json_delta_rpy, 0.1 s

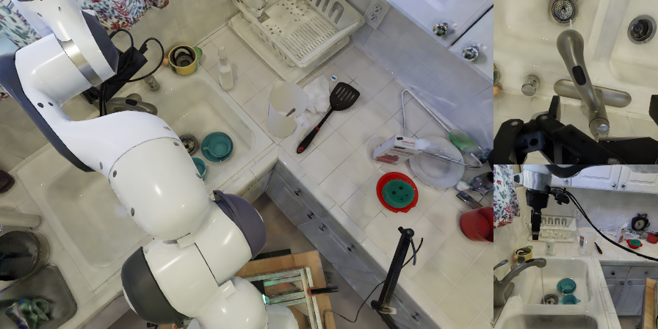R 655 254 349, 10 9 -99, -71 70 -1, 88. Camera 198 -41 1003, 28 -5 -96, -15 -99 0

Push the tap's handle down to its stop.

{}
